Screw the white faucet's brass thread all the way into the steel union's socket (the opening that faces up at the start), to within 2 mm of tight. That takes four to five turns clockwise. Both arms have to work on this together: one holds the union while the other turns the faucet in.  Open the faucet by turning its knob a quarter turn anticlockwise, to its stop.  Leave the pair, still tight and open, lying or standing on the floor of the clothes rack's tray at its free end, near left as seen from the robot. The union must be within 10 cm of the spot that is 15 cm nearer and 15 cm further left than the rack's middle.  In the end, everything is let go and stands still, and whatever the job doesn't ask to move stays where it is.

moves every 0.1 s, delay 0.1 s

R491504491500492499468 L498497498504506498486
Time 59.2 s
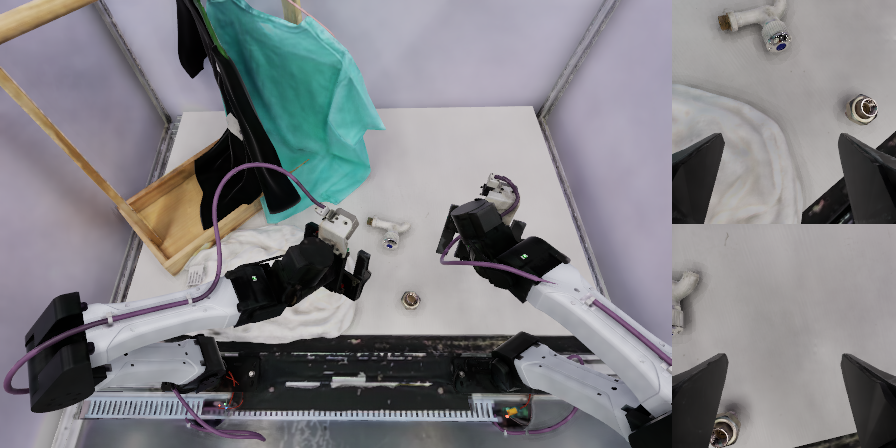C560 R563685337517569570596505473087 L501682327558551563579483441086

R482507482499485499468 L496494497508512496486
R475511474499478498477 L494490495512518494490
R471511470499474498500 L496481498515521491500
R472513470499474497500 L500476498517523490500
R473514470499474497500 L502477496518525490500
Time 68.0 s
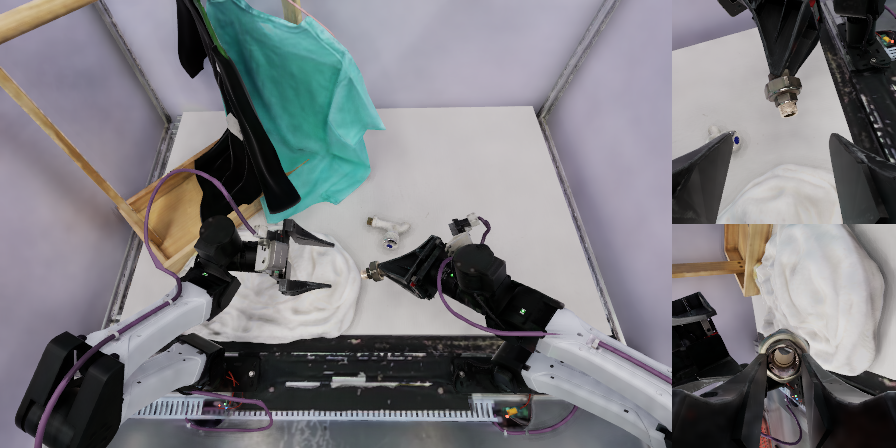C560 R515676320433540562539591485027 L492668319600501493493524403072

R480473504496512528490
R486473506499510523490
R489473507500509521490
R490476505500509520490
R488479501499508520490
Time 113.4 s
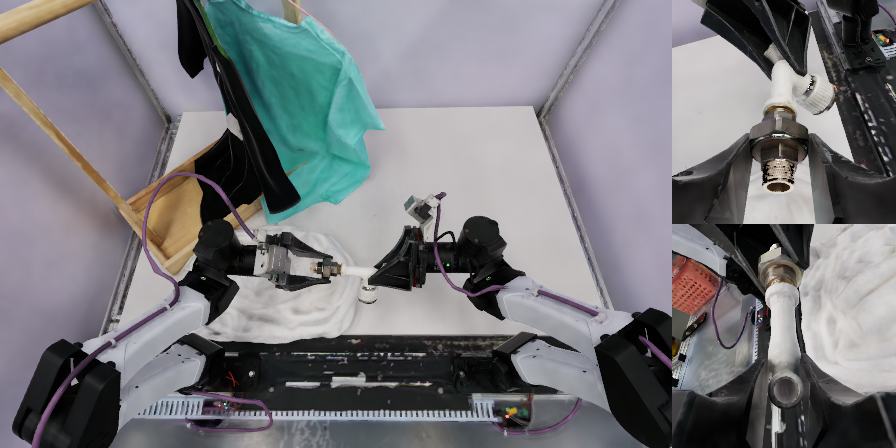C560 R509672314400504503505578563023 L491669317600502492492541409040

R502487504421503508490 L501495505589500493490
R502486503444503507490 L501492504568499494490
R502486503467503507490 L501490504546499495490
R502485503488502506524 L502488504528499496490
R502487503498502505524 L502489503518499497490
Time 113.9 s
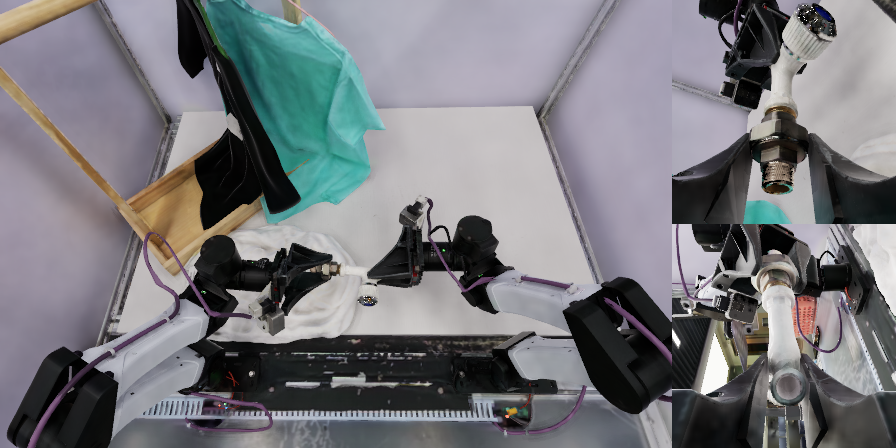C560 R508671314400504504504600497023 L491670317600503492494589455040

R503490503502502504523 L501492502512499498490
R503491503504501504500 L501495501507499499490
R502492502506501504500 L501496499504500499490
R502492502506501504500 L501497498
R501494502506501503500
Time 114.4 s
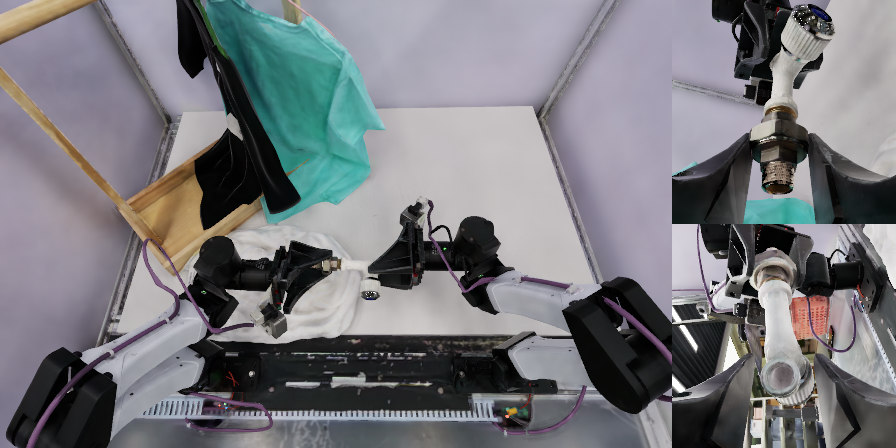C560 R509670315400502504502600495046 L492668318600502494496593465040

R512496500504500502522
R523497499503500501522
R533498498501500500516
R536495492502497500500
R524496489501495500500
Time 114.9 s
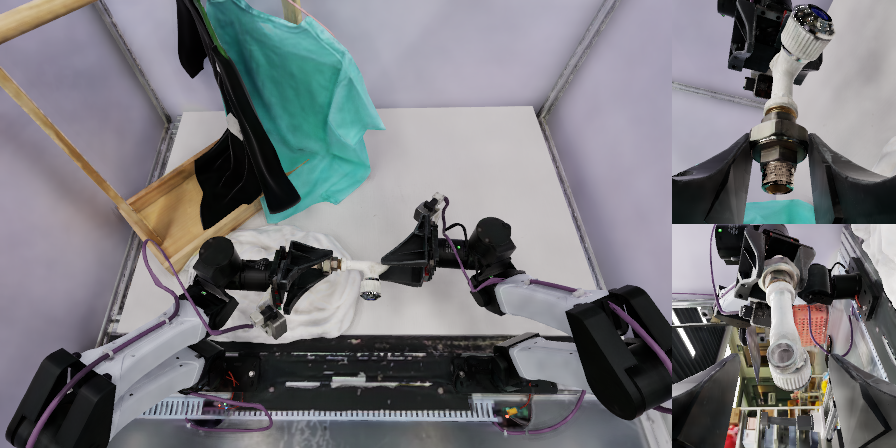C560 R517668318401499511499600500068 L492668318600501494497594465040

R512501488499494499500
R502505488519494496500 L500501500476500501490
R500504491542495495500 L500501500454500503490
R499503493562497494500 L500500501435500504490
R499500496574497494500 L500496502425500504490
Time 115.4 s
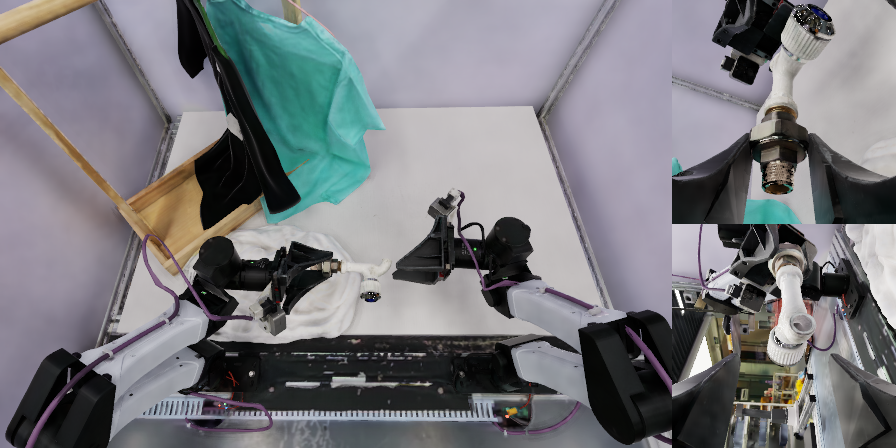C560 R521668316400499508501596527068 L492669317600501494495580440040

R498500498579498493500 L500495503419501505490
R497500500581498493500 L499498502415501505490
R497502500582498492500 L499498500414501505490
R497502503582499492500 L499496498414501505490
R498502505582501493500 L498492498416501504490
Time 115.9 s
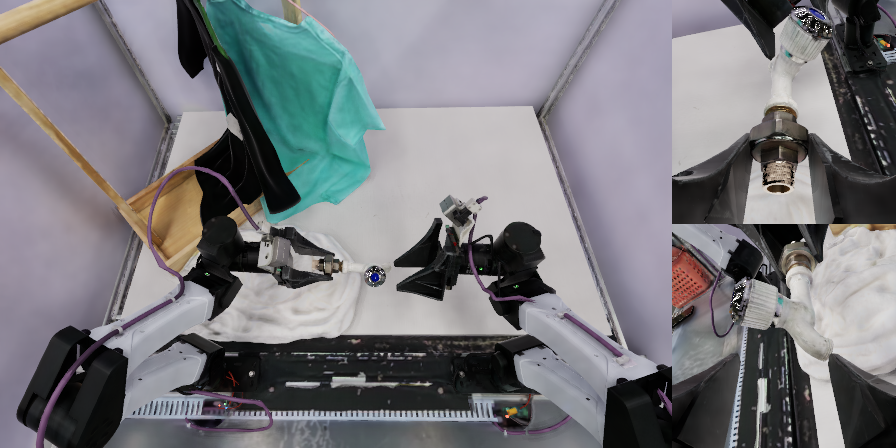C560 R521668314400499504504533594068 L492671319600502495495496400040

R498502506581501493500 L498487499418501503490
R499505505580502493500 L498488500418501503490
R499509504579502492500 L498488500417501503490
R499511504579502492500 L498487501418501503490
R499509505579502492500 L498486502418501503490
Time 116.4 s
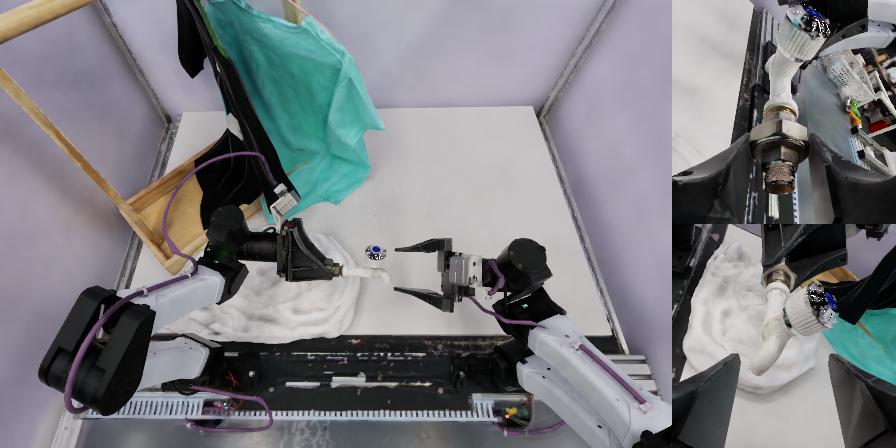C560 R521666315400499504504438579068 L492672318600502495499414449040

R500508504580502493500 L498487502419501503490
R500506503580502493500 L497489502418500503490
R492503503560502495500 L496491501440500502490
R483497502539501497500 L496495500460500501490
R478496502521501498500 L496496501479501500490
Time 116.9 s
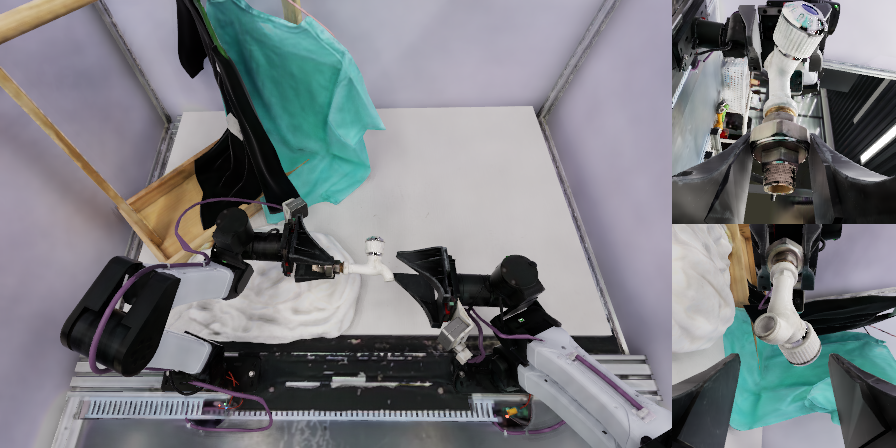C560 R519668315400501504500400510068 L493669318600500495502404526040

R480497504511502499500 L496498501488501500490
R484494506508503500500 L496501501492501501490
R490492507506503501500 L496502500494500501490
R490489506505503501500 L497503501496500501490
R490488505505502501500 L498503500
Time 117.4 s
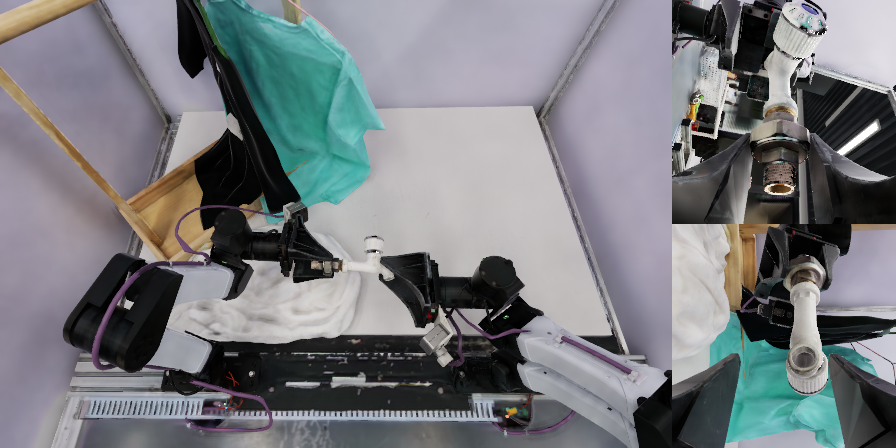C560 R514672316400504505497400505068 L492668319600500495501406535040

R488487502504501502500 L499502500
R488488503504501502500 L500502500
R487489503503501501500 L500502500
R490488503503501501500 L500502500
R493487503504501502480 L500502500
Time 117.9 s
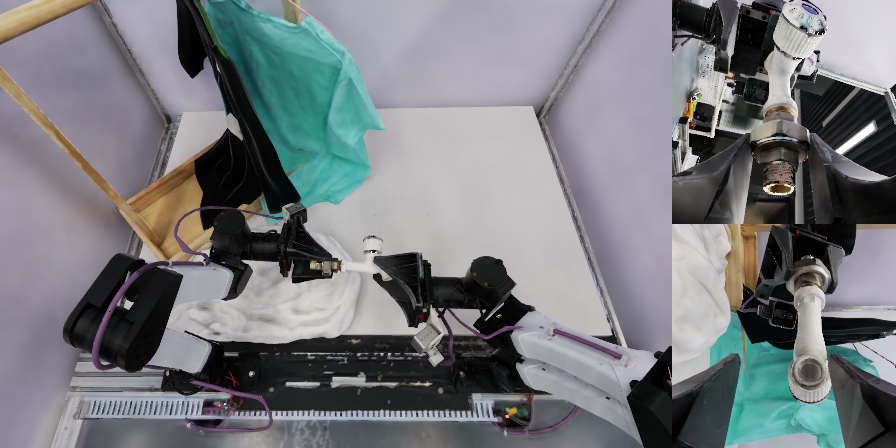C560 R510671316400504505496400504068 L492668318600500494502407536040

R495488503504501502480
R496490502503500501486
R496491501
R496491500
R496493500
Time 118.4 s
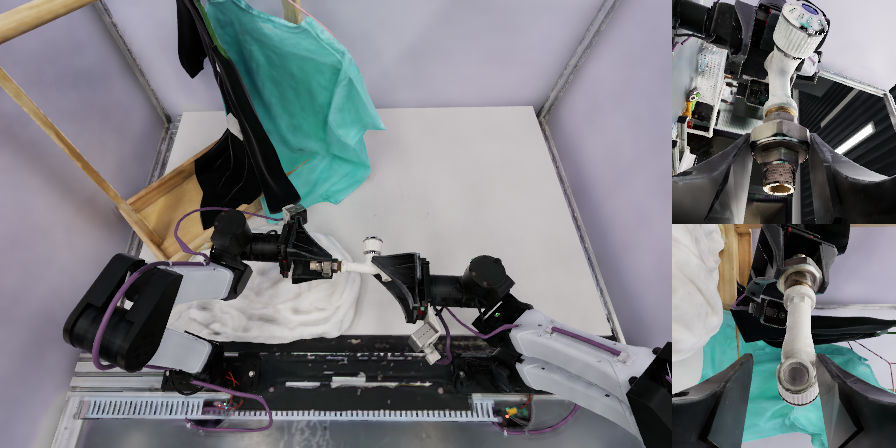C560 R510669317400502506498400502048 L492668318600500494502407537040

R498497500501500500460
R499501500500500499460
R500503500499500499464
R500502500499500499478
R500502500499500499478
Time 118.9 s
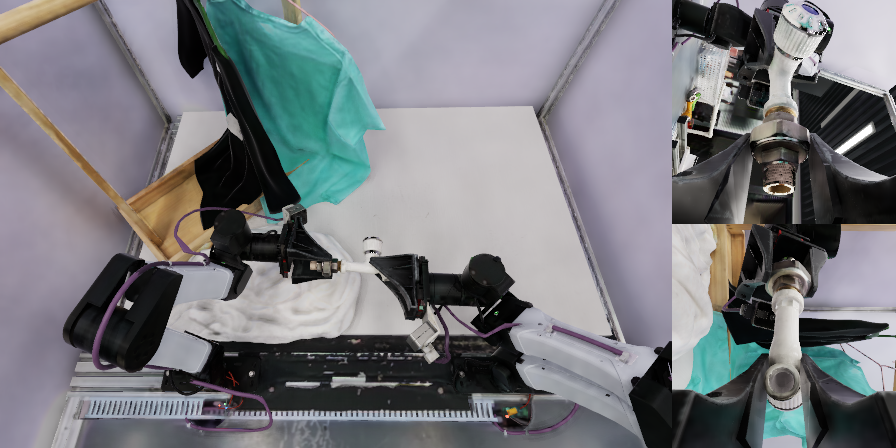C560 R509668316400502506498400500024 L492668318600500494502407537040

R500502500499500499478
R500502500
R500502500
R500502500
R500502500
R500502500
R500502500
R500502500
R500502500
R500502500
R500502500
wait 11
R500501500477500501490 L500499500523500499490
R500501500454500503490 L500499500545500497490
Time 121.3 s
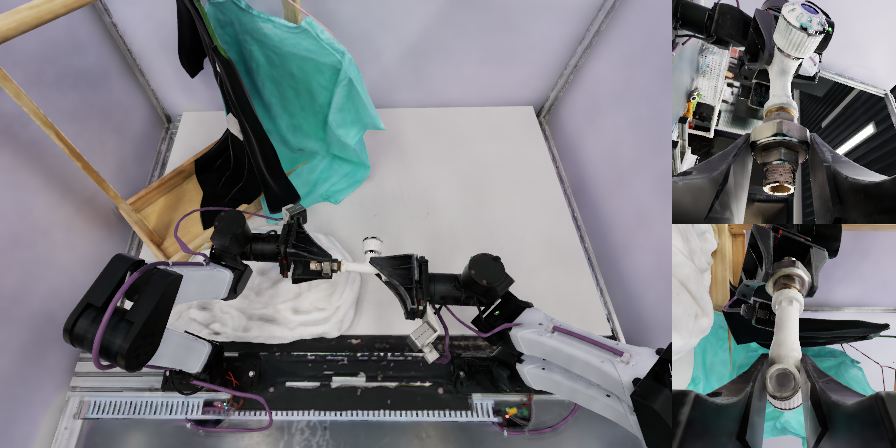C560 R509668316400502506498400503023 L492669318600500494502406534040

R500501500435500504490 L500498500565500496490
R500497500425501506490 L500494501577501495490
R500495499421501506490 L501493502583502495490
R501495500418501506490 L502494503584502495490
R501496499417501507490 L502496503584502495490
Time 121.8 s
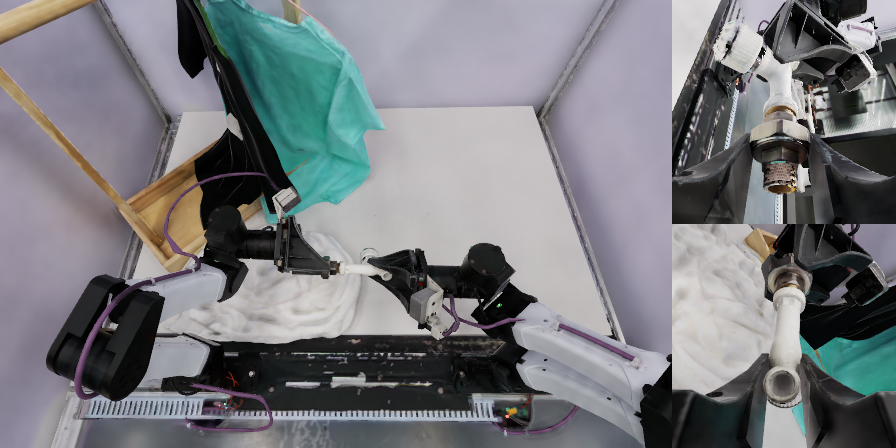C560 R508669316400503504501434575023 L491668318600500496498411455040

R502497499416501507490 L502498502584502496490
R502496498417502507490 L502497501584502496490
R502495498417501507490 L502496500585502496490
R502494499417502507490 L502497500585502496490
R502495498416501506490 L502500500585502496490
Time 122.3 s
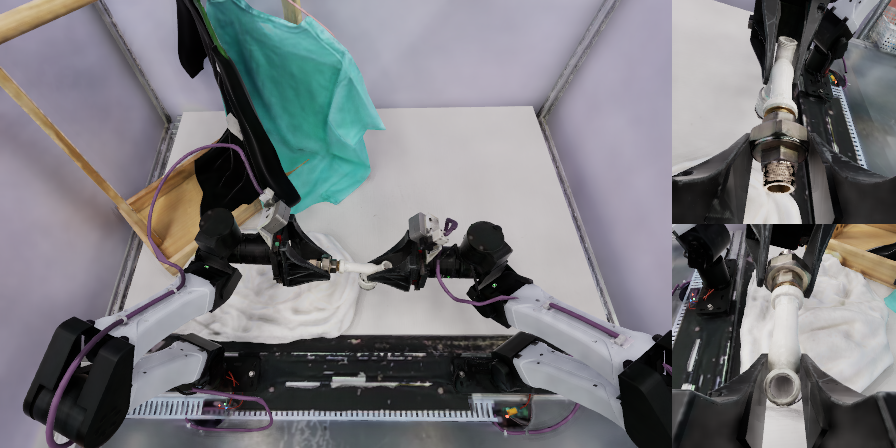C560 R508670316400502503504526596023 L491668318600500495495487401040

R502494499417501506490 L502499501585502495490
R502491499418502507490 L502497501586502495490
R502489500420502507490 L502495502587501494490
R502486500421502508490 L502493502588501494490
R503487499445502507490 L502492502566501495490
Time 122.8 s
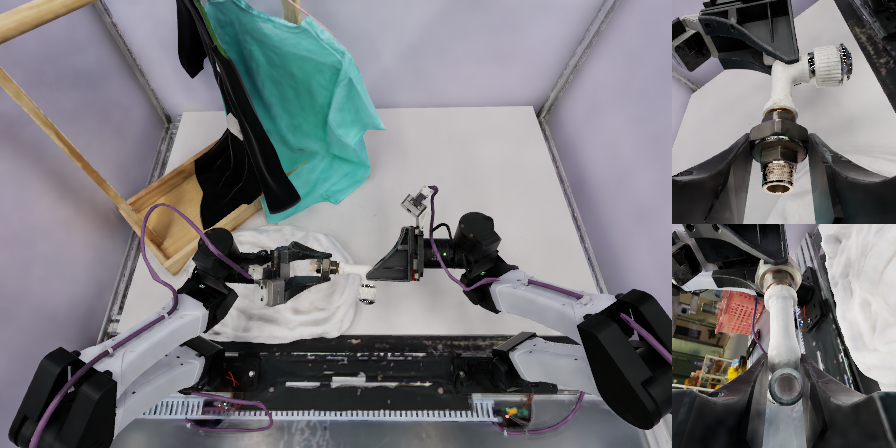C560 R508672315400504504505596527023 L491670318600502494494573432040

R503486499467501506490 L503490502544501496490
R503485499488501506524 L503488502526501497490
R503488499497501505524 L503490501516500497490
R503490498501500504523 L502493500510500498490
R503492498503500504500 L502494499507500499490
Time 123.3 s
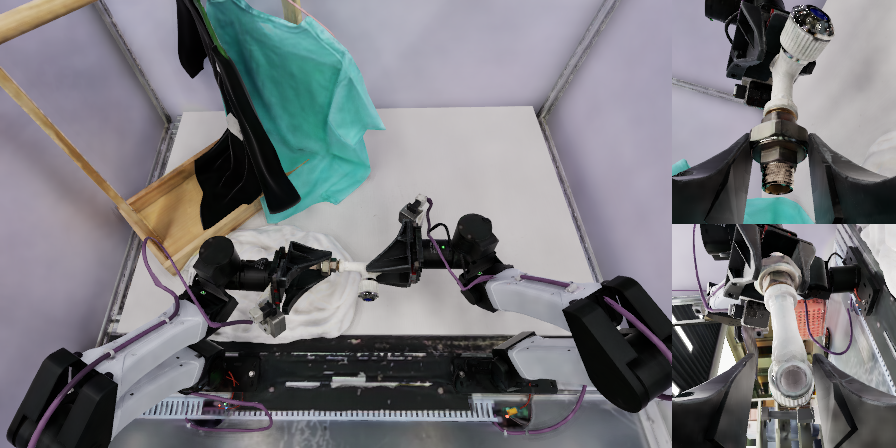C560 R508670315400503504503600494046 L491669318600502495496592461040

R503493499505500503500 L502497499504501499490
R502494499505500503500 L501498499
R502495500505500502500
R512496499503500501522
R524498498502500500522
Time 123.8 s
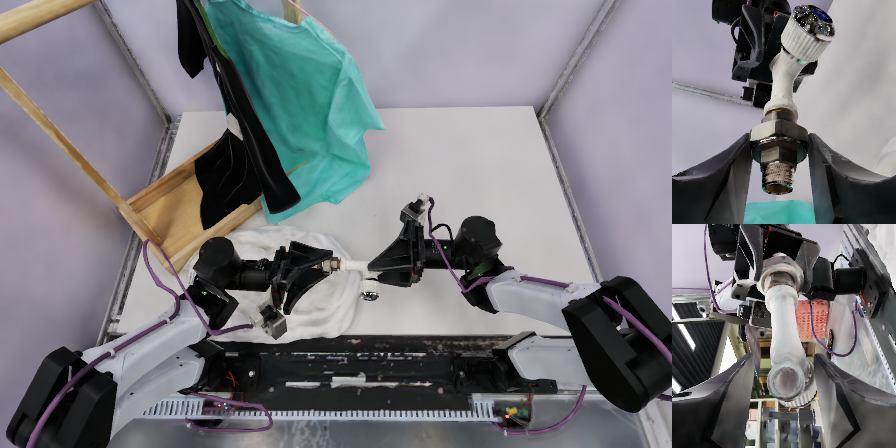C560 R509669316400501506500600497052 L492668318600501494497594465040

R533498496501500500516
R535499492
R523502490499495499500
R511505490497494498500
R502506491518494496500 L500500500476500502490
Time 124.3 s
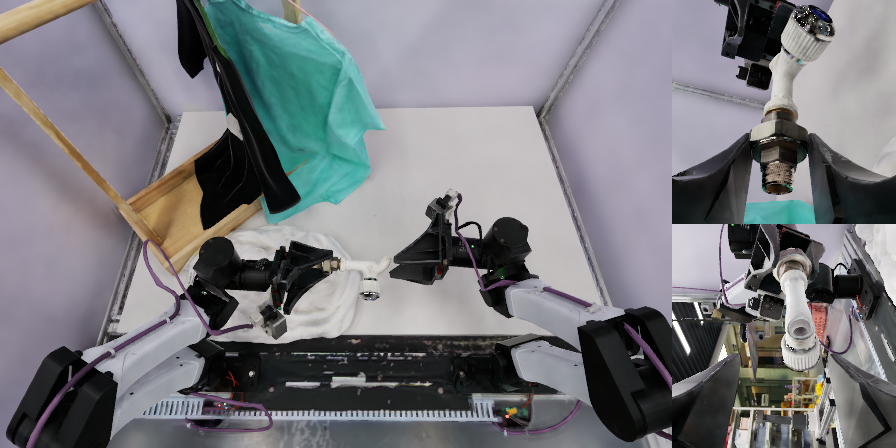C560 R520666317400498510498600502068 L492668318600501494497594465040

R500506493541496495500 L500500500454500503490
R499504495562497494500 L500499501434500504490
R499501497573498494500 L501494501425500504490
R498501500578498493500 L500493502419500505490
R497503501580499493500 L499495500416501505490
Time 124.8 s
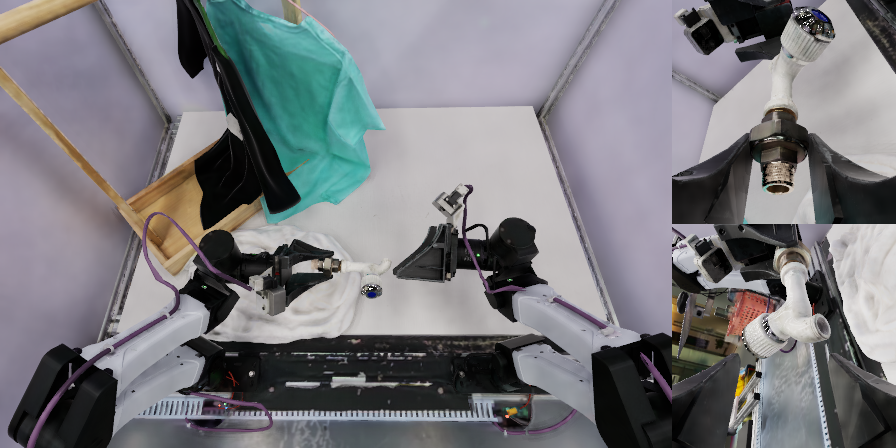C560 R521667315400498507503579561068 L492669319600501494495555416040

R497504502580499492500 L499497498414501505490
R497504504580500492500 L499496497414501505490
R498505506580501492500 L499491497416501504490
R498506507580502493500 L499487498418501503490
R498509507579502493500 L499485499418501502490
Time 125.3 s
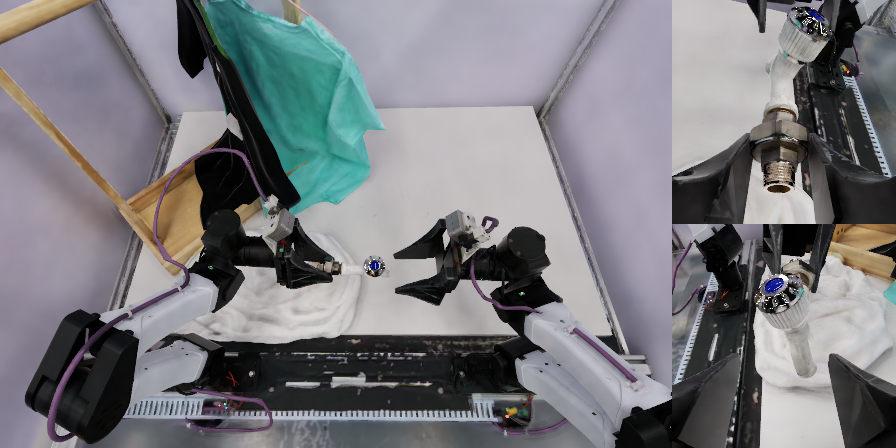C560 R521665314400498504504491600068 L492672319600502495496457410040

R499512506578503492500 L499486499418501502490
R499512506578503492500 L498484500419501502490
R499509506579503492500 L498483500419501502490
R499509506579503492500 L498484500419501502490
R499508505579503492500 L498487500418501503490
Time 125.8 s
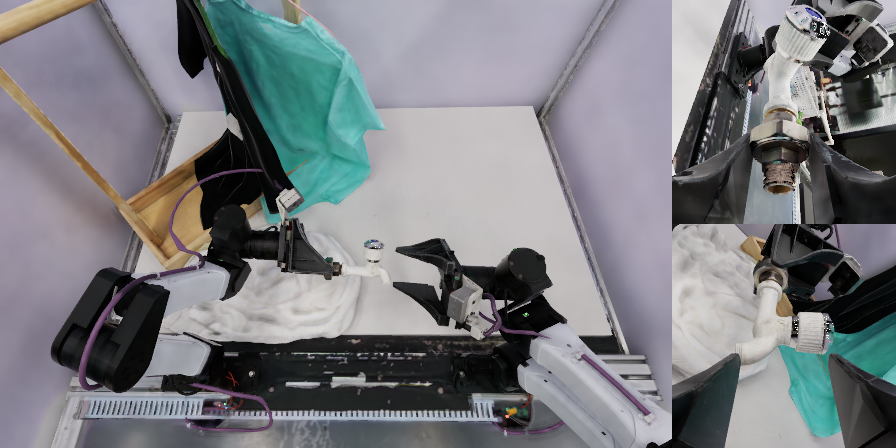C560 R521666315400498504503412548068 L492671319600501495500401484040

R491507505557503494500 L497490499440501502490
R483502504537502496500 L496493498461501502490
R478500504519501498500 L497493499480501501490
R480500506510503498500 L497496499489501500490
R484497508507504499500 L497497499494501500490
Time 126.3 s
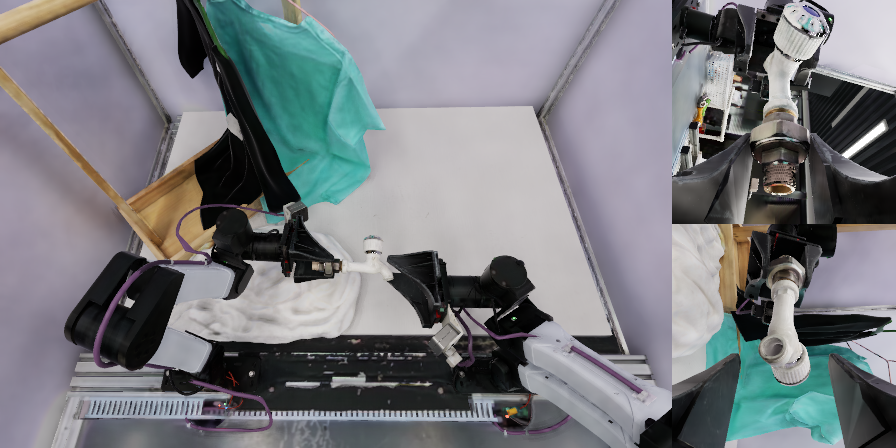C560 R515669314400502503498400505068 L493669319600500495502405533040

R490494507505504500500 L497498499496501500490
R491491507504503501500 L497500499497500501490
R490491506504502501500 L498501500
R487492504
R486492504
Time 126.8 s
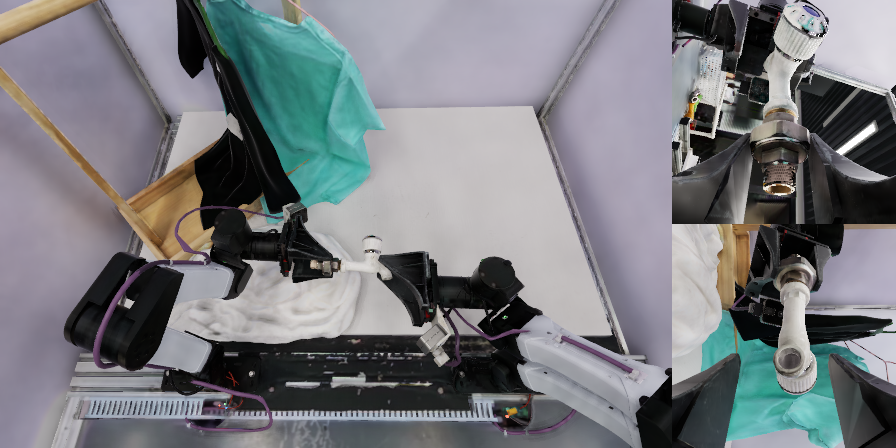C560 R512669315400502505498400502068 L492668319600500494502407536040

R487491504
R490490504
R493489504503501501481
R495491504502501501481
R495492503502501500485
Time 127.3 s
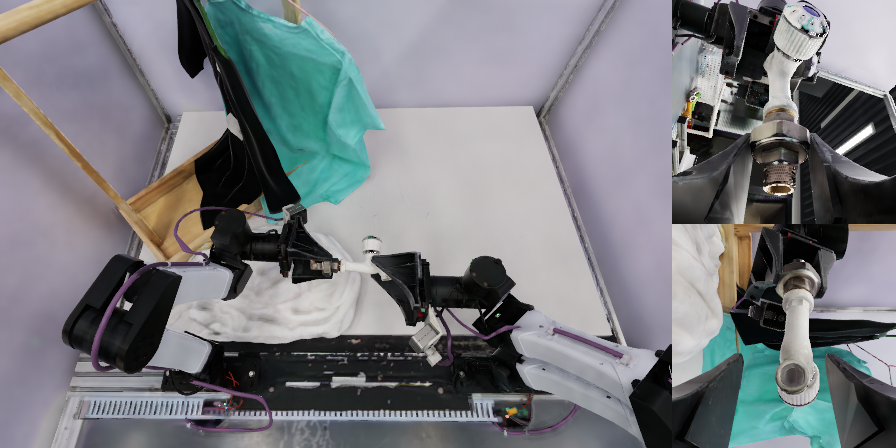C560 R510670316400502505498400502049 L492668318600501494503407537040

R495493503
R495493502
R496495502
R498501501
R499505501498500498460
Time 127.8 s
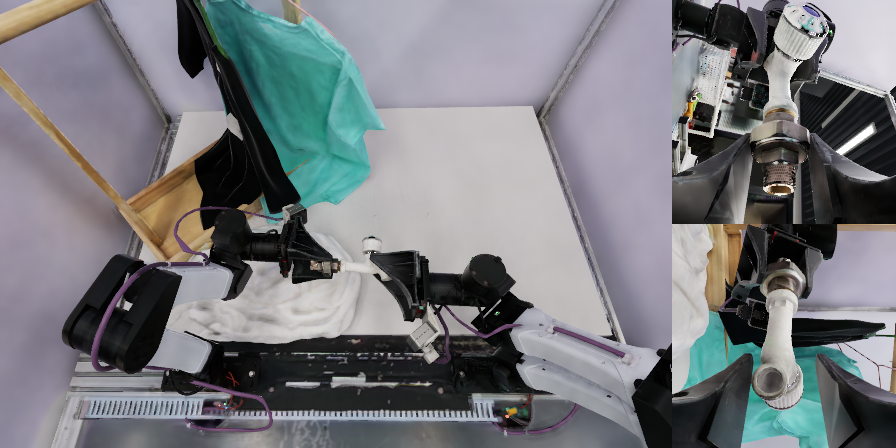C560 R509667316400501506499400499049 L492668318600501494503407536040

R500505500498500499460
R500504500498500499464
R500502499499500500478
R500502499499500500478
R500502499499500500478
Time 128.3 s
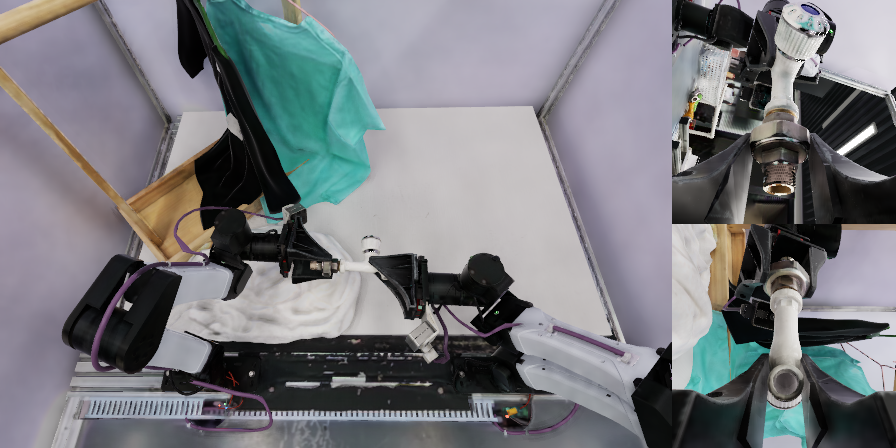C560 R509667317400502506498400500023 L492668319600501494503407536040

hold
hold
hold
hold
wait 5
R500501500478499501490 L500499500514500499490
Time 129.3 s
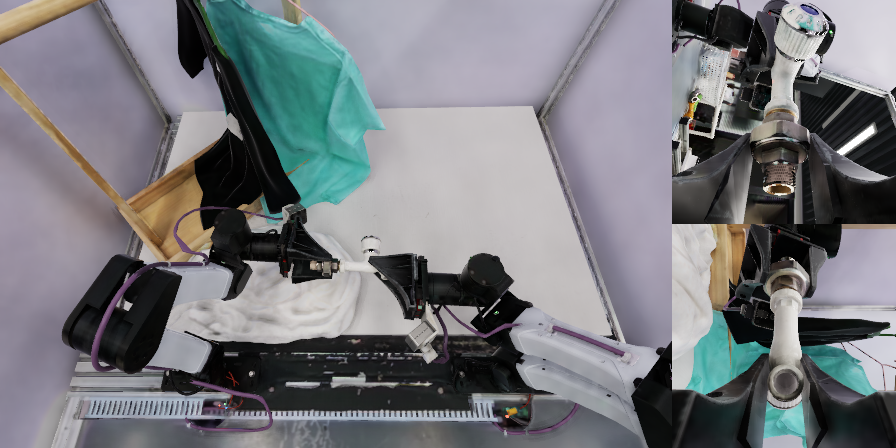C560 R509668317400502506498400501023 L492668319600501495503407536040

R500501500457499502490 L500499500529500498490
R500501499439499503490 L500498500542500497490
R500499500429500504490 L500497501549501496490
R500499500423500504490 L501497502538501497490
R501499502421500504490 L502497504525501498490
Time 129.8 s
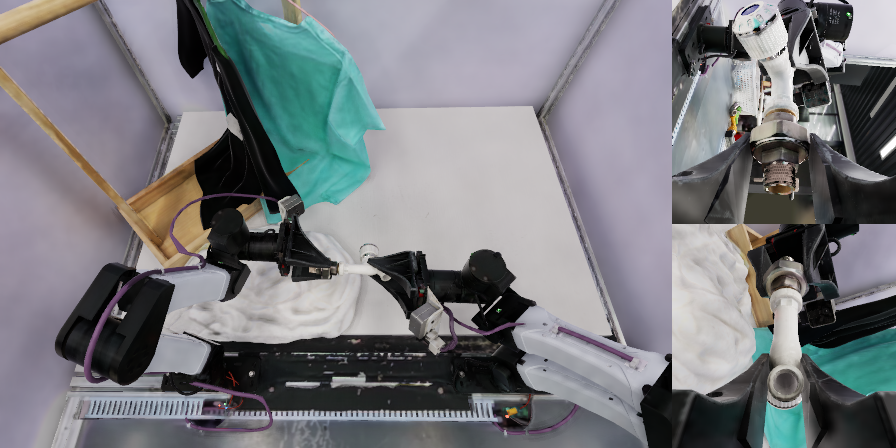C560 R508669316400501505502418558023 L491669318600500495500400498040

R501498501420500504490 L502497504513501499490
R501497500420499505490 L502496504507501500490
R501496500420500505490 L502495504505501500490
R501495499421500505490 L502494503504501500490
R501493499421500506490 L501493503504501499490
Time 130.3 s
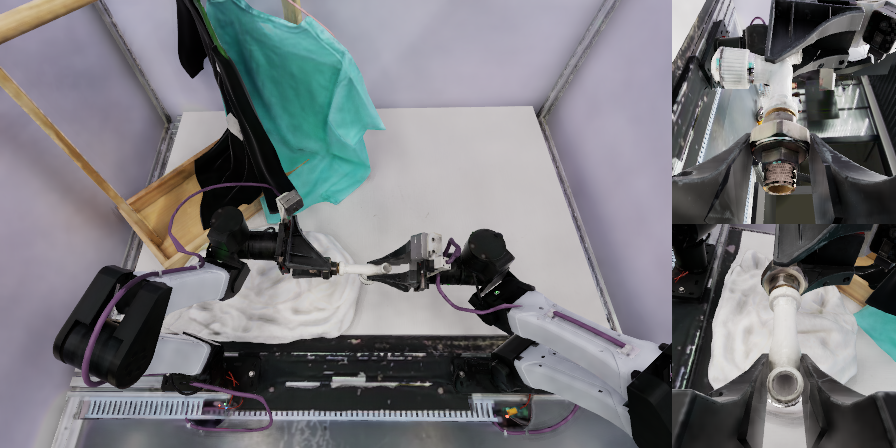C560 R508670316400502505505500600023 L491670318600501495500401490040

R500492498422499506490 L501494502503501499490
R500492498421499506490 L500494501
R501492499421499506490 L501495501
R501492499432499505490 L501495501
R501492500442500504490 L501495501
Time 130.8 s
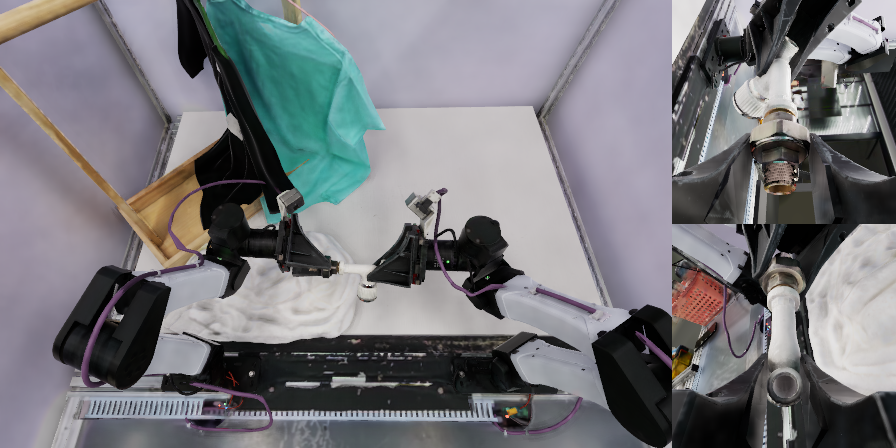C560 R508670315400501504503580560023 L491669318600501494500401489040

R501492500452500503490 L501496502
R502494501456500503490 L501497501
R502496503458501503490
R502497503459501503490
R502498503460502503490
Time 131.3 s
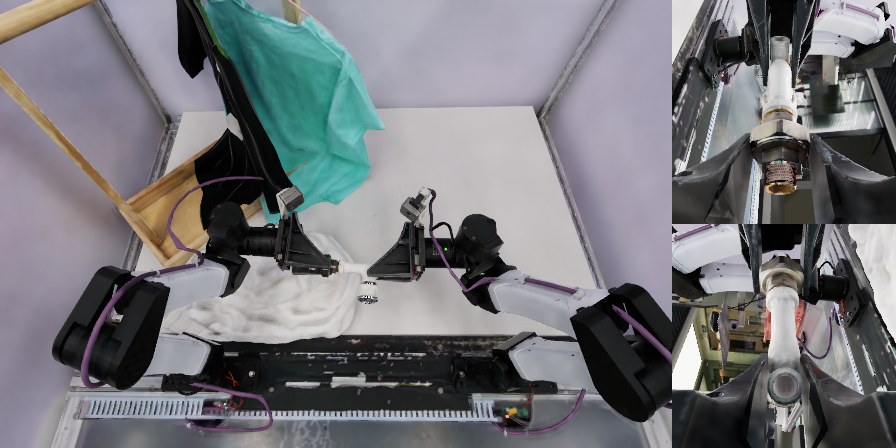C560 R508668315400501504501600508023 L491668318600500493499401486040

R503498503460502502490
R503499503460502502490
R500500500500500500490 L500500500500500500490
R500500500500500500490 L500500500500500500490
R500500500504500500490
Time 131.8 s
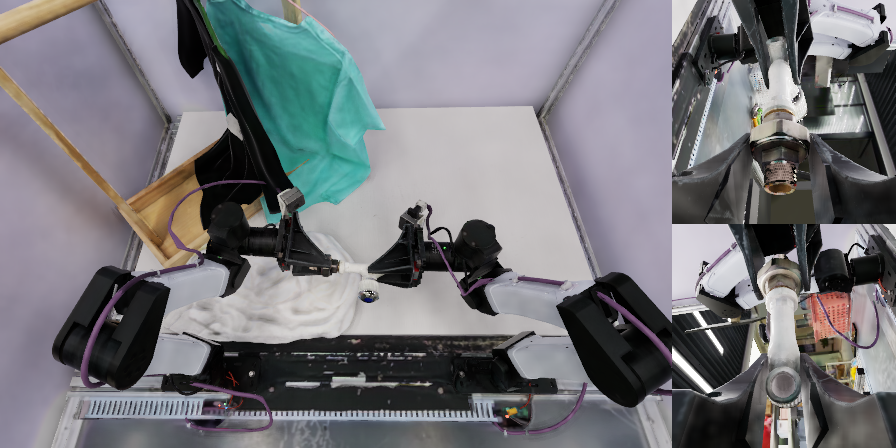C560 R508668314400499505499599484024 L491668318600500493499400491040

hold
hold
L500500500500500500535
L500500500500500500535
L500500500500500500533
R500497501503500500490 L499505499496500501500
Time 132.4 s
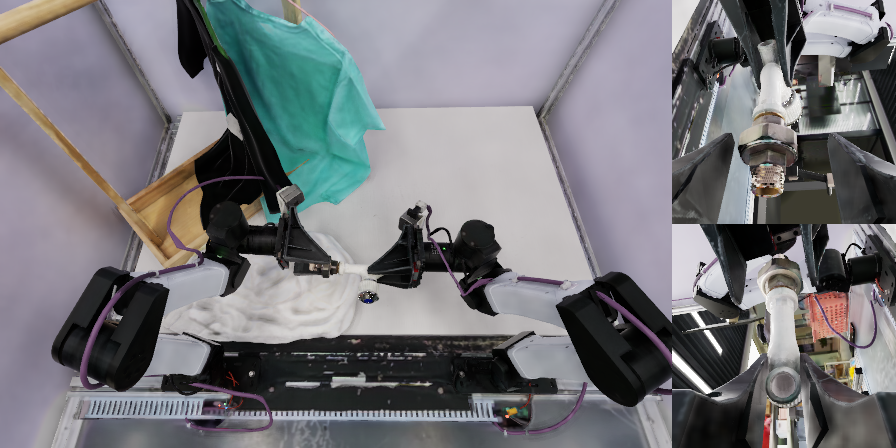C560 R508669314400501504500598481024 L492665319600498493497401485074

R500495501504500501490 L499509499494500502500
R500495501504500501490 L499509499493500502500
R500494501504500501490 L499509499493500502500
R500494501504500501490 L499509498512500501500
R500494501503500501490 L499508498532500500500
